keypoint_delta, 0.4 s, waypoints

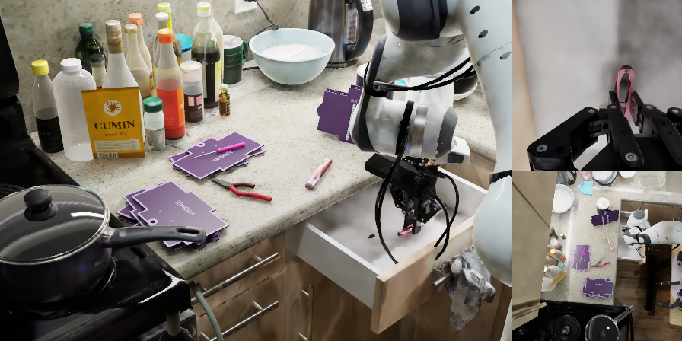R 326 867 1154, 1 100 -1, -63 2 78, 18. Camera 764, 0 54 84, 100 0 0

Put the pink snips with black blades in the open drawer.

R502503504485500515507499487
